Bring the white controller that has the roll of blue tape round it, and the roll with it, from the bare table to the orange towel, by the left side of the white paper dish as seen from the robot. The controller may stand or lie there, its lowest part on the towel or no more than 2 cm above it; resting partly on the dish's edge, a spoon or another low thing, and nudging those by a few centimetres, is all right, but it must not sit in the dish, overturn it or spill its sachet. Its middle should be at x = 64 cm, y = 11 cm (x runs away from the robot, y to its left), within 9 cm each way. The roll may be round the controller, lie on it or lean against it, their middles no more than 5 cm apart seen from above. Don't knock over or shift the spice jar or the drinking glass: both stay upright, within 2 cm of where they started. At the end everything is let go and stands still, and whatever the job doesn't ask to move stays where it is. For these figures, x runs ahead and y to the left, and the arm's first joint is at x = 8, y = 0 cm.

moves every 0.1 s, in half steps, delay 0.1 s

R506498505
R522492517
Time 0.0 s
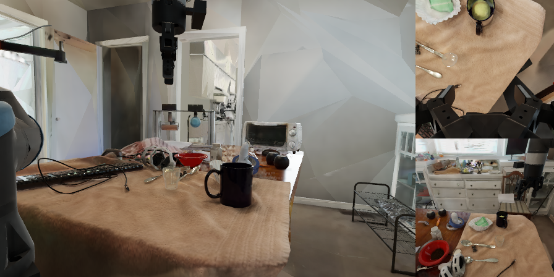C505 R477481382500600500514500401085

R546484534500502500500
R569480557
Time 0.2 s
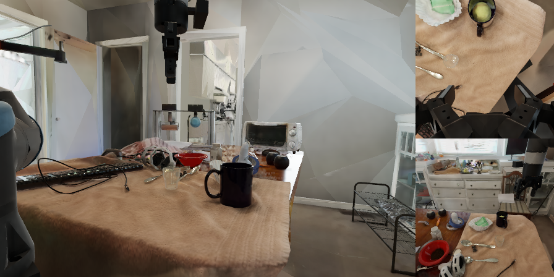C505 R480480385500600500514500401085

R592480579500506500500
R609486599500506500500
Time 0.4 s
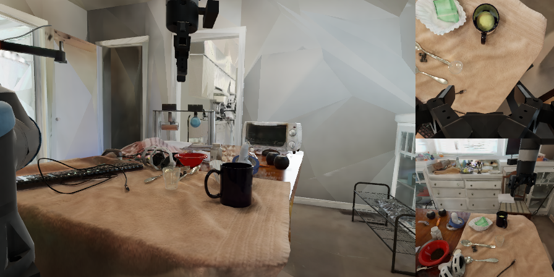C505 R486478389500600500513500401085

R623496618500508500500
R630514637499506502500
